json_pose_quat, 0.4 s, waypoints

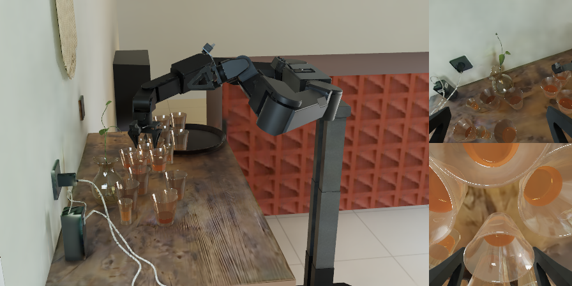R 590 -19 72, 0 1 -100, 96 -29 0, 69. L 424 225 358, 93 1 -36, -11 -95 -30, 99. Camera 506 1788 737, -9 -94 -34, -100 10 0
{"right": {"position": [0.590, -0.019, 0.072], "rotation": [0.003, -0.805, -0.594, -0.002], "gripper": 0.069}, "left": {"position": [0.424, 0.225, 0.358], "rotation": [0.096, -0.815, 0.130, -0.557], "gripper": 0.099}}

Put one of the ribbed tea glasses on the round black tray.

{"right": {"position": [0.590, -0.020, 0.107], "rotation": [0.003, -0.805, -0.594, 0.000], "gripper": 0.060}}
